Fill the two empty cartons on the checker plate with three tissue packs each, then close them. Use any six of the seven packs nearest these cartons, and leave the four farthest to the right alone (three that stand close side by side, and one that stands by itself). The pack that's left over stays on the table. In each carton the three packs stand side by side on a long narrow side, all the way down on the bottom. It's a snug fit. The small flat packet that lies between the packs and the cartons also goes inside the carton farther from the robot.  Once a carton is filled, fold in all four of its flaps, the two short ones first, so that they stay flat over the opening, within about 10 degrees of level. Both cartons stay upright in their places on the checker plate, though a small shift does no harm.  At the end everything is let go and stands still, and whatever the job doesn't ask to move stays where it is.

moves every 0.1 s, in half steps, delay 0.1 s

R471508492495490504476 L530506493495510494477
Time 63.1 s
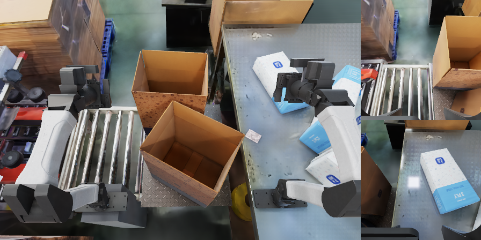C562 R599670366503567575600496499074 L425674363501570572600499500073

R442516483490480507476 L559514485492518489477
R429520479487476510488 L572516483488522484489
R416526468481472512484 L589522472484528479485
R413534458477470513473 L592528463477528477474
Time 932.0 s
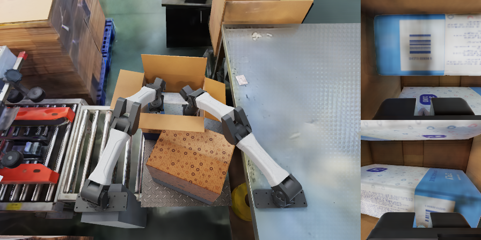C562 R506765379475597499597525494000 L469772404500597525600502494000

R508546514505504496500 L507466500
R510546517508504497500 L506454505500500497500
R509544518508504497500 L505456506
R509546516505504496500 L502458503
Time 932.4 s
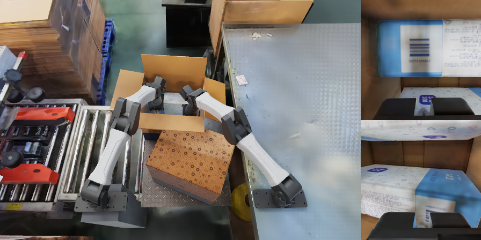C562 R506765379475597499597525494000 L469770405500597526600501494000

R509544516505504496500 L505448506502500499500
R509544516505504496500 L506442511503500498500
R514548509504504495500 L507440512
R515548506504504495500 L507440512
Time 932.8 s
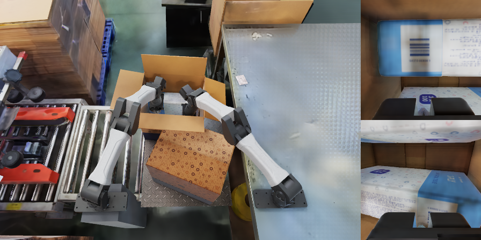C562 R505764380474596500596526494000 L469770405500597525600501494000

R515544506502504496500 L508434514505502496500
R514542505 L507434512505502496500
R511538504 L507430512505502496500
R510538503 L507426512505502496500
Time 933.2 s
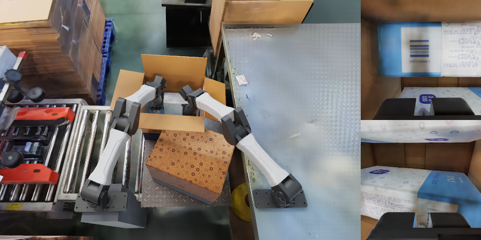C562 R505765380474596500596526494000 L469769406500597525600501494000

R510536503 L507426512506502495500
R510536503 L508426514506502495500
R510536503 L508430514506502495500
R508536501 L507438510
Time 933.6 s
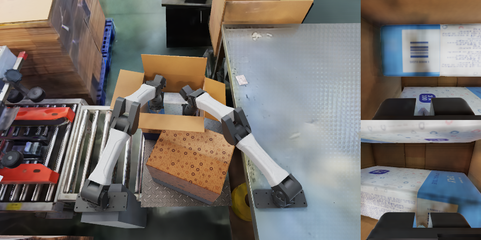C562 R505765380474596500596526494000 L470767406501596527600501494000

R510536503 L506444508
R508536501 L508444507
R508536501 L506448505
R510536503 L505462504
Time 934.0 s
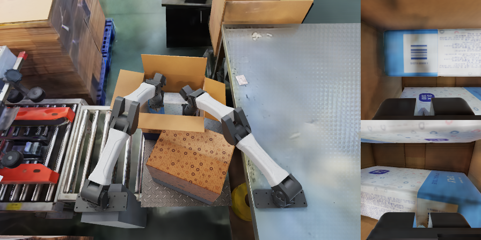C562 R505765380474596500596526494000 L470763407501596528600501494000

R508536501 L502482499
R508536501 L500504490
R508536501 L499516486494500502500
R510536503 L499514488
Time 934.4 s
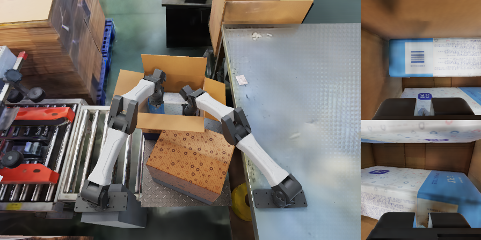C562 R505765380474596500596526494000 L470758408502595530600500493000

R508536501 L498512494
R508536501 L498512497
R508536501 L499512498
R508536501 L499510498
R508536501 L497510500
R510536503 L499510498
R510536503 L499510498
R509514496499500496500 L499514488496500501500
R510498493 L497516480491498502500
R510486490496500495500 L497518472488498501500
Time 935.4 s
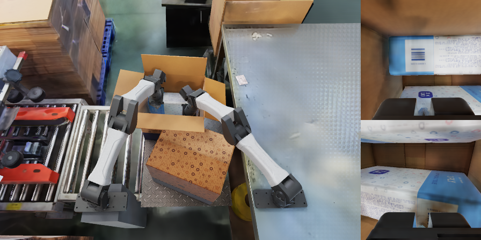C562 R505765380473596500596527494000 L470758408502596529600500493000

R510476490496500495500 L497520467486498501500
R510468487494500495500 L496520465486500501500
R512462486494500495500 L497520467487500500500
R512456486494500495500 L499520468487498500500
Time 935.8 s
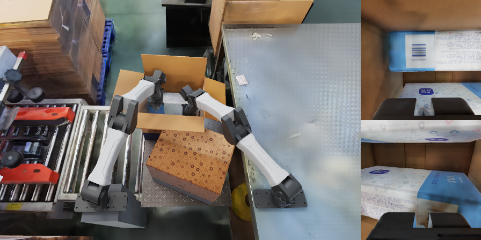C562 R505765380473596500596527494000 L469760405501597525600501493000

R511450484494500495500 L501514474490498500500
R512446483494500495500 L504508482492498499500
R512446483494500495500 L502512483492498499500
R511446484494500495500 L502518483492498499500
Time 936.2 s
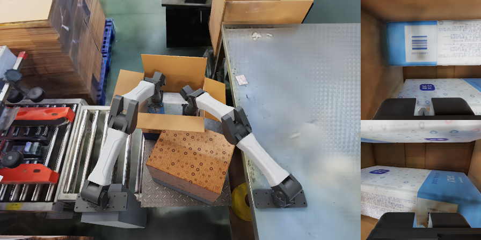C562 R505765379474596500596526494000 L469760402501598521600501493000

R510448487494500495500 L503516488
R510448487494500495500 L506516491
R509448488494500495500 L504516492
R509448488494500495500 L505514494
